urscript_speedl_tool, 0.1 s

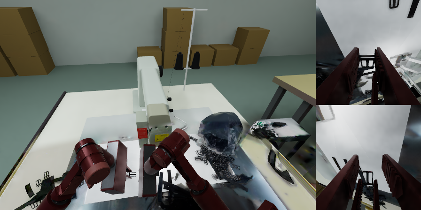R -62 605 330, -25 91 34, 3 36 -93, 31. L -116 602 333, 23 93 27, -6 -27 96, 19. Base. Camera 689, 1 59 81, 100 -1 0

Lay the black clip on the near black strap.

speedl(in_tool([0.227, -0.012, -0.064, -0.19, 0.13, -0.12]), a=5) # right
rq_move(169) # right
speedl(in_tool([0.196, 0.055, -0.025, -0.02, 0.04, -0.02]), a=5) # left
rq_move(227) # left
set_base([0.000, 0.000, 0.00])
